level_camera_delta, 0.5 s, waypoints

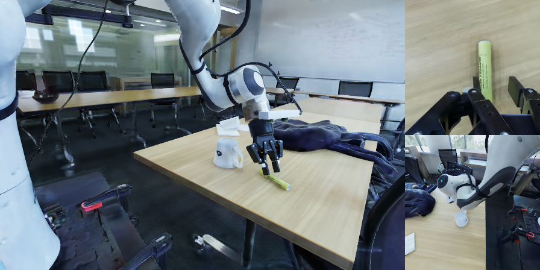R 228 309 598, 22 87 -44, -88 -2 -48, 42. Camera 345, 1 31 95, 100 -3 0

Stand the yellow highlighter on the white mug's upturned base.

R511521496501500499501
